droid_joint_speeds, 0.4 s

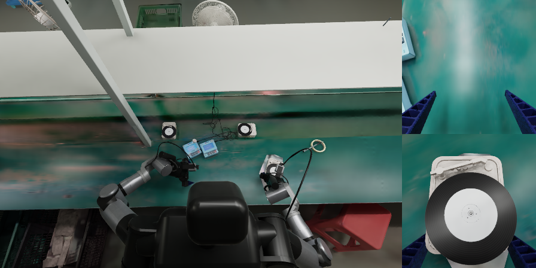R joints 15 -46 6 -115 -14 56 -39, 307 -428 53, 54 -24 -81, -41 -91 0, 97. L joints -39 52 -53 -98 81 52 141, 323 73 79, 0 -59 -81, -100 -1 0, 103. Camera 45 6 1254, 43 1 -90, -2 -100 -2

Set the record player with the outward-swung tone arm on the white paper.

[-0.03, 0.06, 0.05, 0.14, 0.05, -0.10, -0.01, 0.46, 0.00, 0.00, 0.00, 0.00, 0.00, 0.00, 0.00, 0.00]
